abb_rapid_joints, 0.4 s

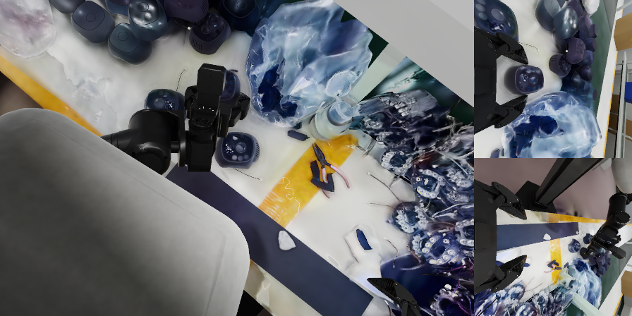R joints 34 -43 -23 -123 2 6 86, 237 -274 133, 0 64 -77, 100 0 0, 92. L joints 13 15 -26 -114 48 18 73, 370 207 22, 58 41 -71, 57 -82 0, 83. Camera 175 -47 885, 12 13 -98, 72 -69 0
T_ROB_R: MoveAbsJ [33.6,-42.9,-22.6,-123.0,2.0,5.5,85.8], vmax, fine, tool0;
T_ROB_R: g_MoveTo 92.4;
T_ROB_L: MoveAbsJ [13.5,14.9,-26.0,-114.2,47.7,17.7,73.1], vmax, fine, tool0;
T_ROB_L: g_MoveTo 82.7;

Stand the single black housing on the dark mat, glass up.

T_ROB_R: MoveAbsJ [39.9,-33.8,-14.2,-133.7,11.6,19.2,71.3], vmax, fine, tool0;
T_ROB_L: MoveAbsJ [20.3,28.9,-26.0,-134.9,55.5,29.9,71.3], vmax, fine, tool0;
T_ROB_L: g_MoveTo 59.9;
